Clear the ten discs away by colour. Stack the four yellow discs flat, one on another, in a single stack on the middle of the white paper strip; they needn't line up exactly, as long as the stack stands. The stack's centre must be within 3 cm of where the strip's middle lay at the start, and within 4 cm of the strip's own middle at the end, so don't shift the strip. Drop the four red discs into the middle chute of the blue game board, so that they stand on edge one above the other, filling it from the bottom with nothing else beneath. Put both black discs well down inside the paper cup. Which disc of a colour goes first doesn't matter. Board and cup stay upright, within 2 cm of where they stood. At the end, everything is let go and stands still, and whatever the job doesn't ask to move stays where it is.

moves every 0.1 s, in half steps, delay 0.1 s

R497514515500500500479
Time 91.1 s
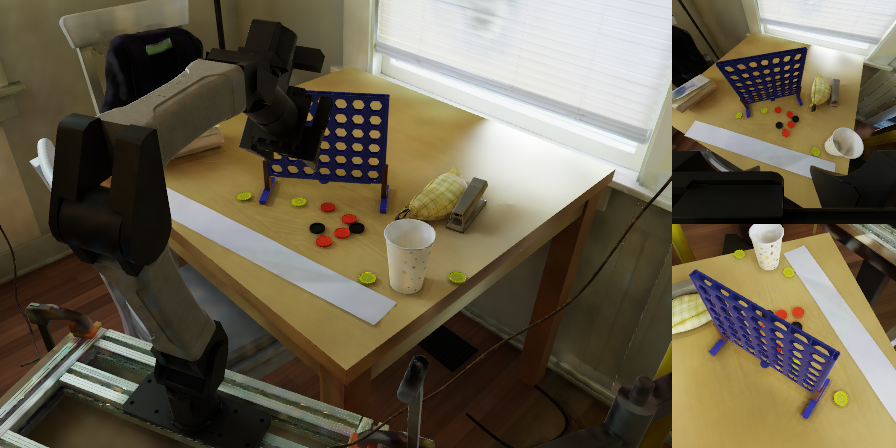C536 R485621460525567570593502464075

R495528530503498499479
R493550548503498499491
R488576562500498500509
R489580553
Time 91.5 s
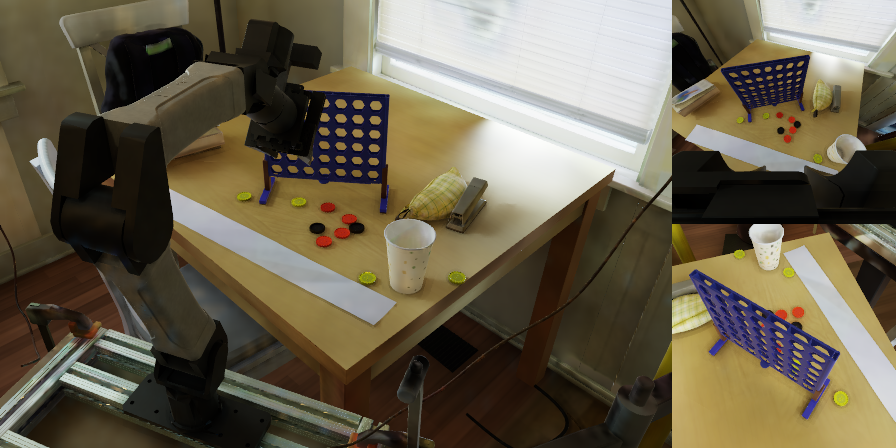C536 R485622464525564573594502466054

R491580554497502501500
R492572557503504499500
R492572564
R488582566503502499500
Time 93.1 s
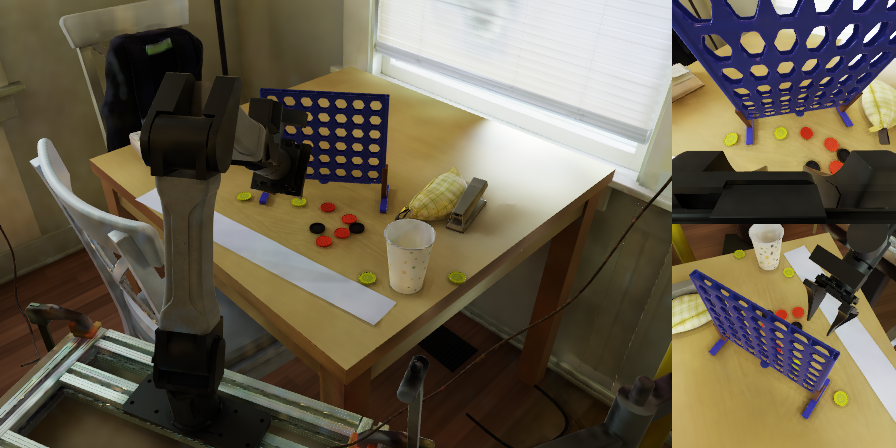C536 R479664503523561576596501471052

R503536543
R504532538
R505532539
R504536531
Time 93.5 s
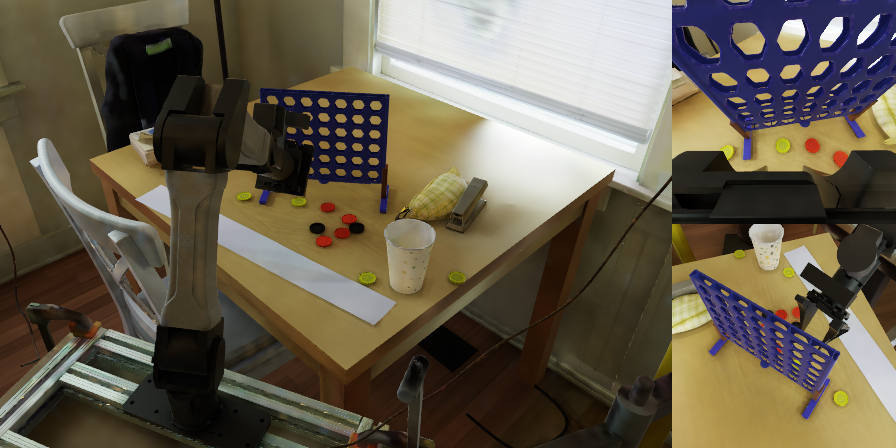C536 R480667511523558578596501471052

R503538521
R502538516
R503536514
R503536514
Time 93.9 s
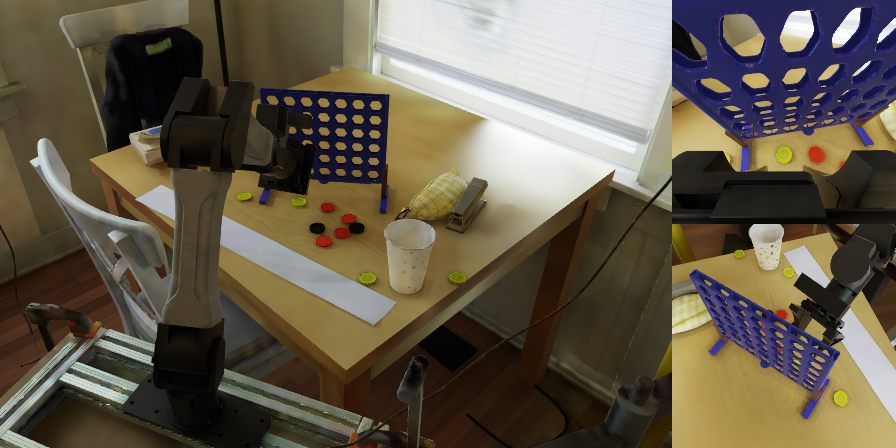C536 R480669515523557579596501471052

R501536513
R502536511
R501534506
R502530501
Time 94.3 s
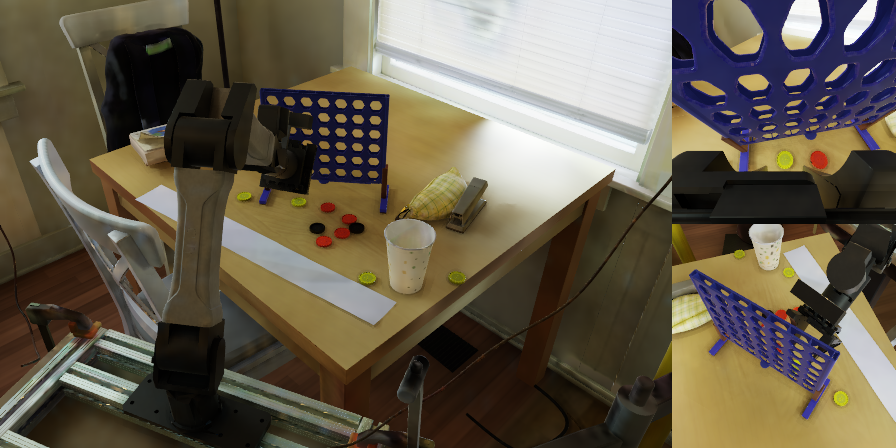C536 R481671517523557579596501471052

R499528497
R499528497
R499528497
R499528497
R499526497
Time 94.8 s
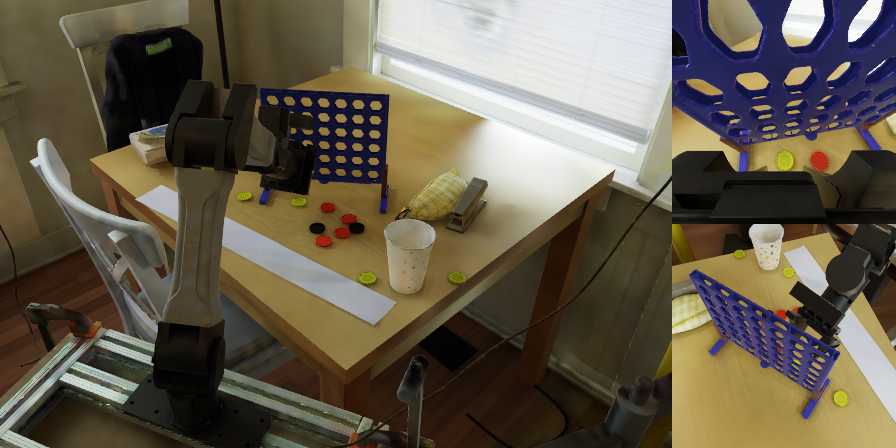C536 R481672517523557579596501471052

R499518497
R500506500
hold
hold
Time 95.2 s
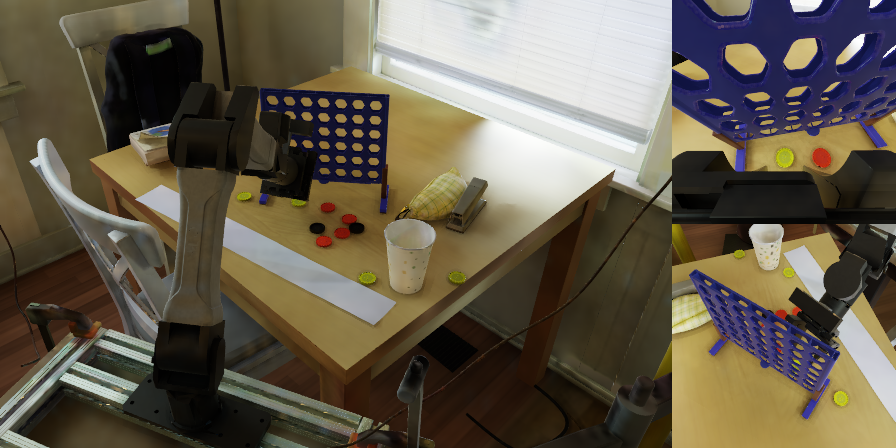C536 R481675517523559578596501471052

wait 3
R506506513501500498500
R508512524
R509516530
R509518523501500498500
R505520510
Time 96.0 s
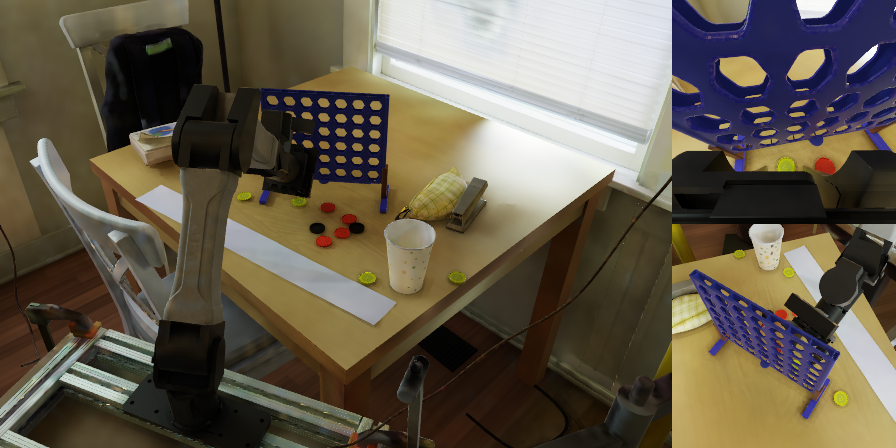C536 R481676522523557579596501471052

R504518505
R503516502
R503514502
R504512501
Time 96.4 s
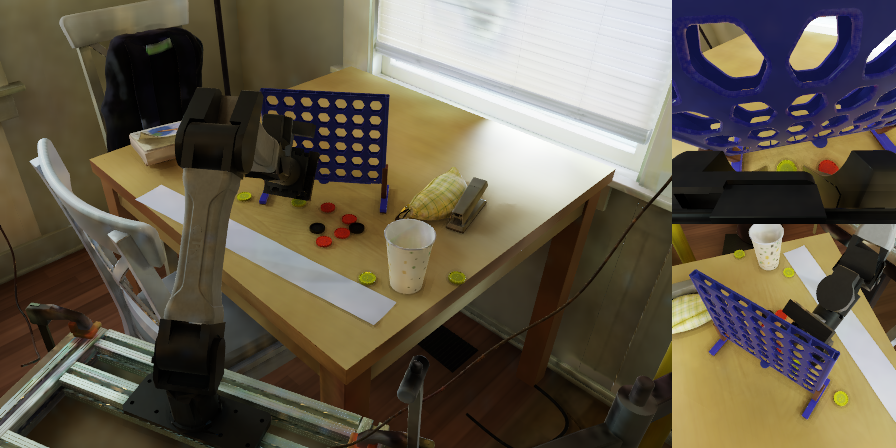C536 R481678522523557579596501471052

R503514499
R503516499
R503520499
R502520497
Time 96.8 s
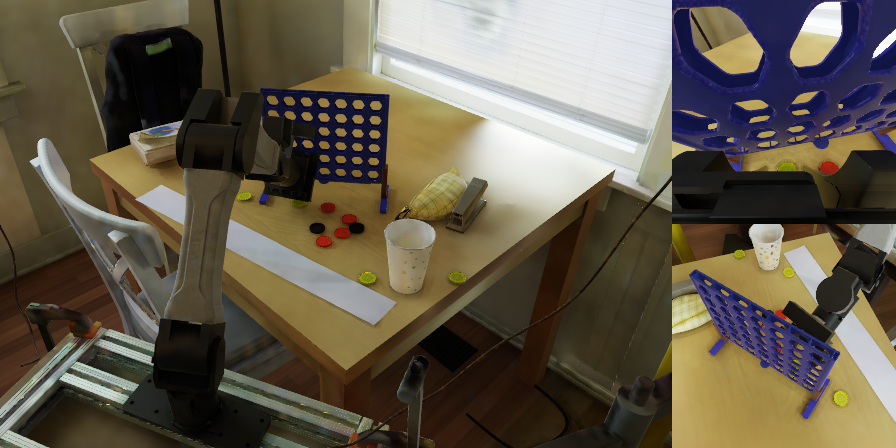C536 R482679523524556579596501471052

R503516495
R503510495
R503508495
R501508496
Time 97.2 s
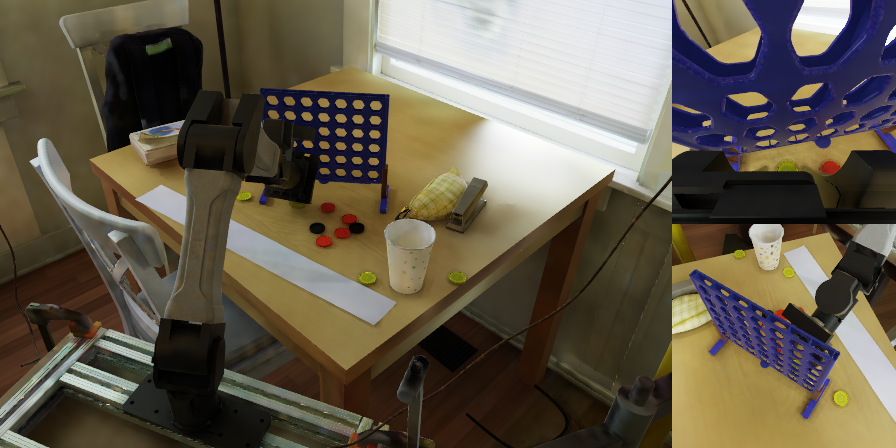C536 R482680523524556579596501471052

R502510494
R502510494
R502510494
R499510494
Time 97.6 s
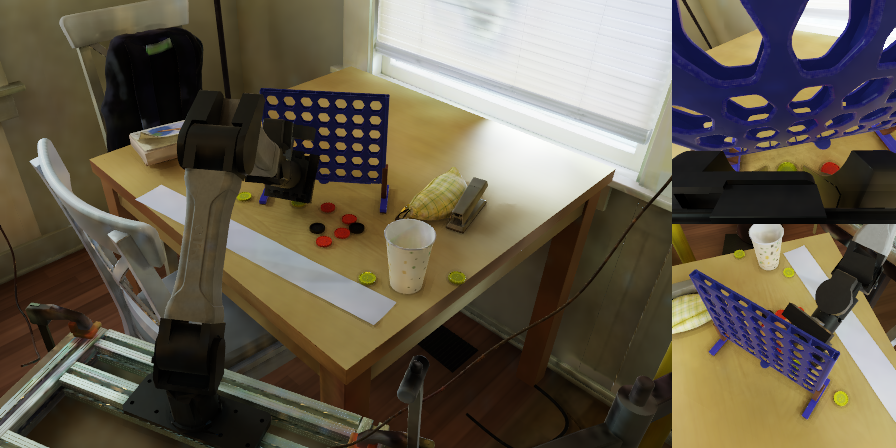C536 R482680523524556579596501471052

R499510494
R499508494
R499506494
R499506494
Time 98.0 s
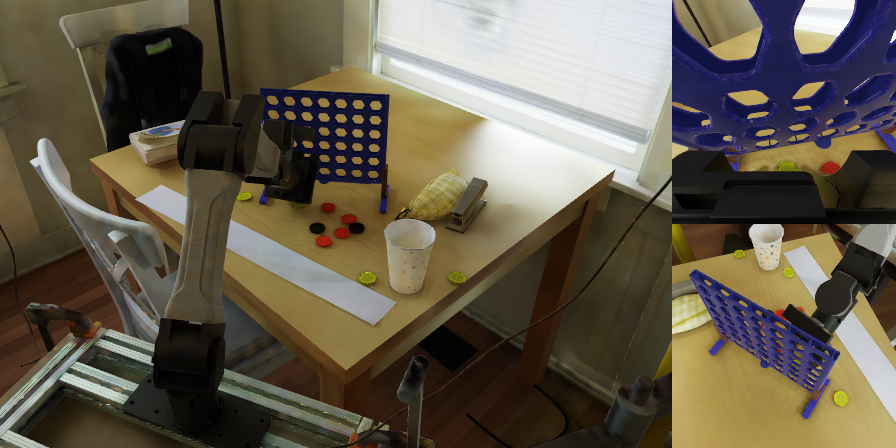C536 R482680523524556579596501471052

R501504496
R501502496
R499502497
R498502496
R499502497497500501460
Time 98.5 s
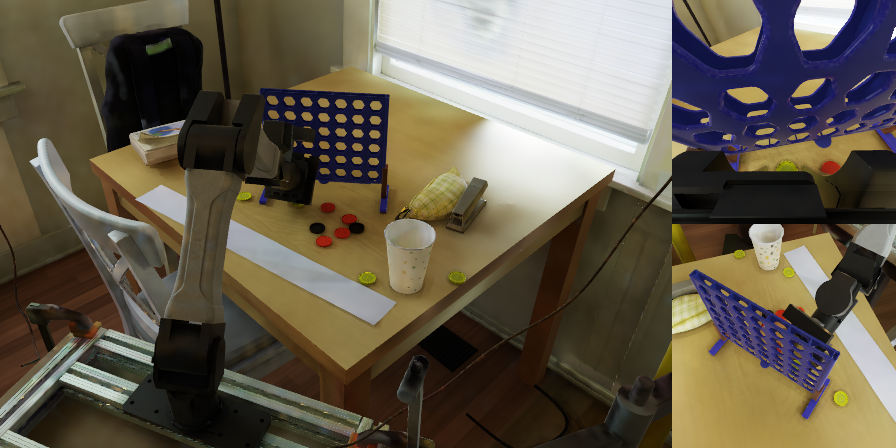C536 R482681523524556579596501471052

R501502496497500501460
R501502496497500501473
R499502497497500501485
R499502497497500501485
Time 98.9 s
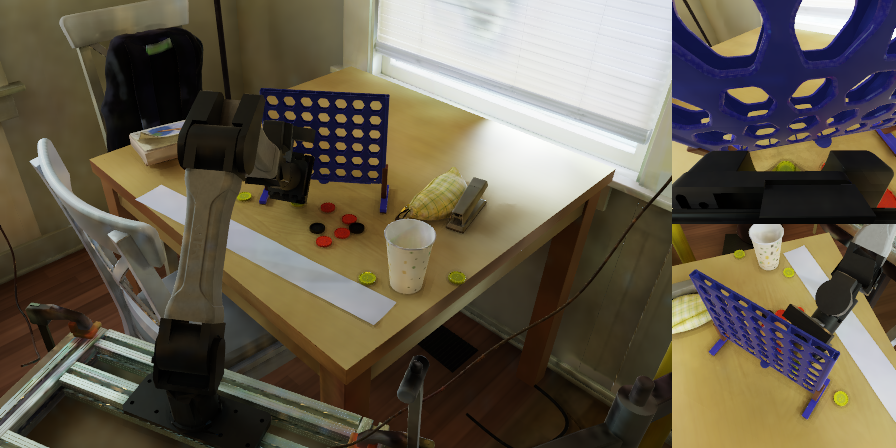C536 R482681523524556579596501471028

R499502497497500501485
R498456499506500499490
R498410503517500497490
R492378490514498497490
R491348485516496498490
R480356472516492498490
R468388453514488497490
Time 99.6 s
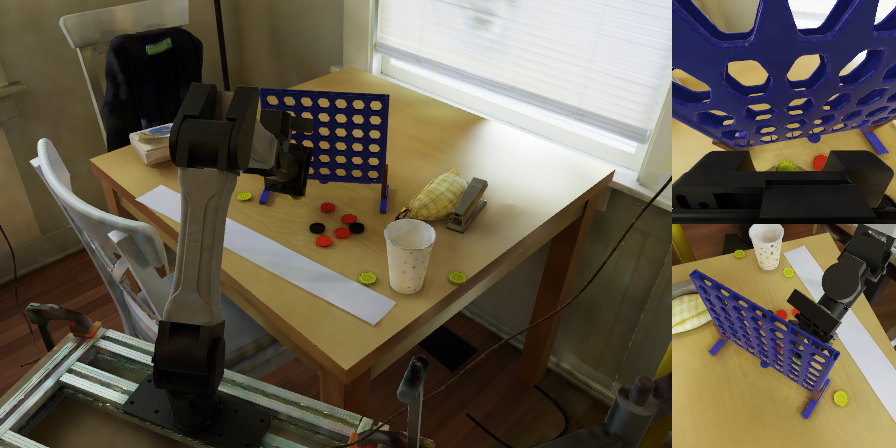C536 R481671519524556580596500471028

R456432433506486499490
R460466452502488501490
R457474455503486502490
R457470453507486500490
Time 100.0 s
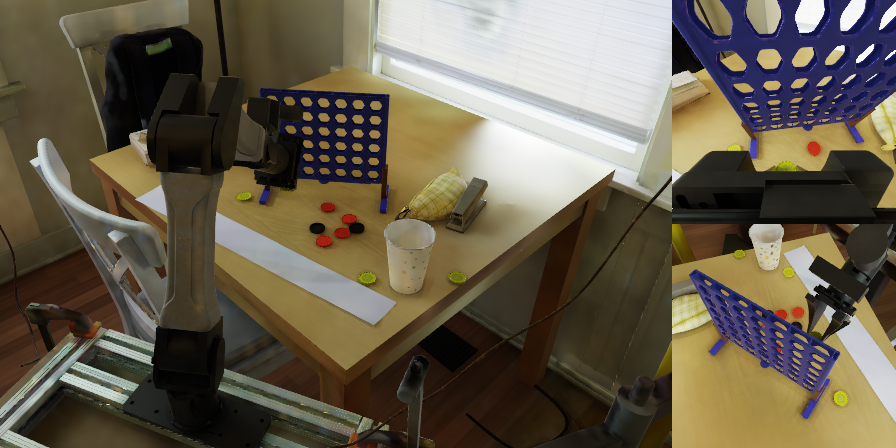C536 R477663509521556580597499475028

R452466438509484501490
R461452468514486500490
R462452478519484500490
R461462475519484500490
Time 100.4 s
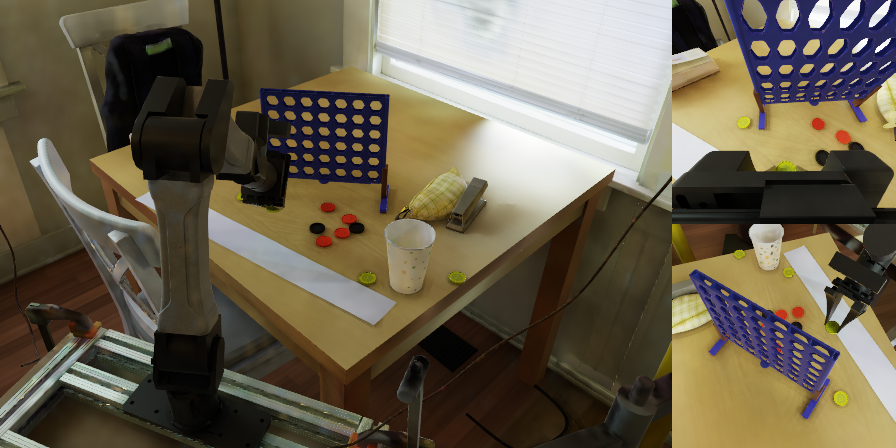C536 R471666497516561578598499480028

R456474462516484501490
R461472475516486501490
R468474494519486500490
R477474509522488500490
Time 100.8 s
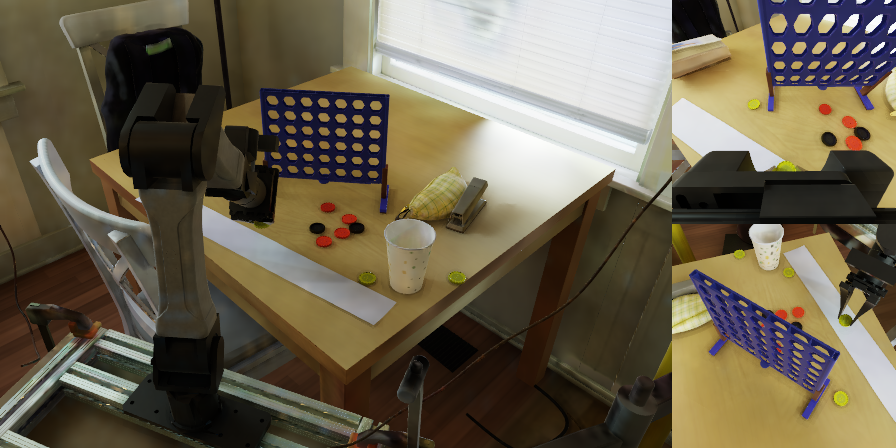C536 R466670487511563577599499486028

R482478512522490500490
R483478515521492501490
R484474518521492501490
R484474521519492500490
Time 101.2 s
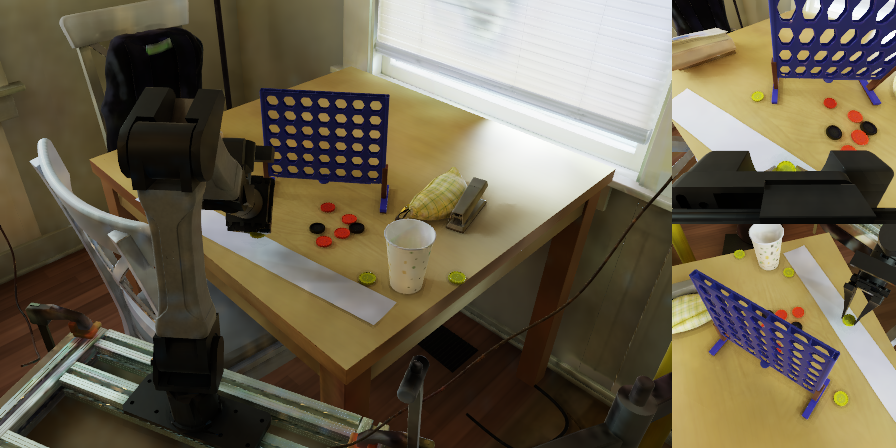C536 R464673484509563577599499489028

R485476519519492500490
R485480519516492501490
R485484516516494501490
R486484517514494500490
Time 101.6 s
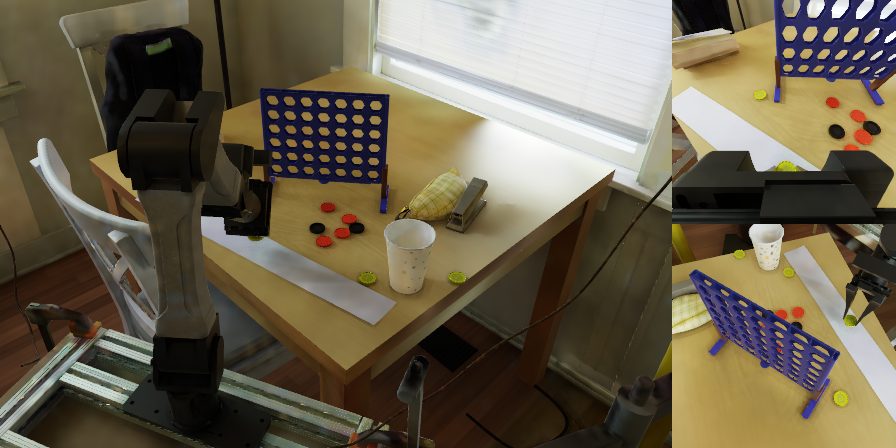C536 R463674483508561579600499491028

R486482517513494502490
R490480520513496502490
R491478521513496502490
R492480519513496502490
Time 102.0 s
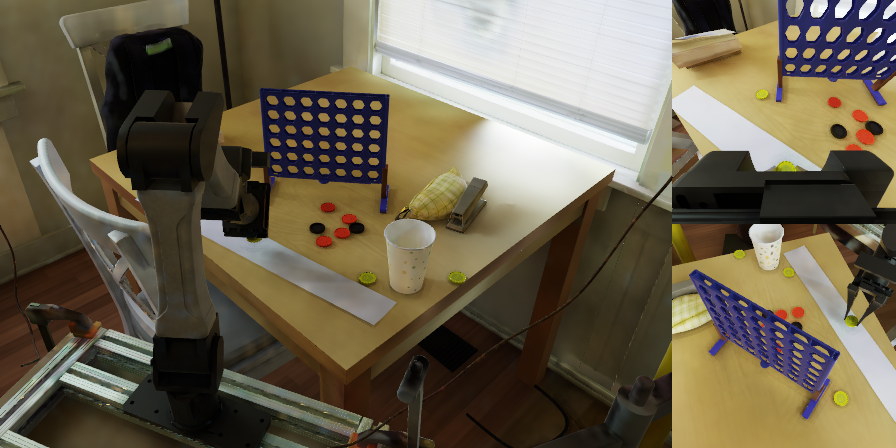C536 R462674483507560579600499492028

R492480519512496500490
R492482519512496500490
R494482517509496501490
R494486513507498500490
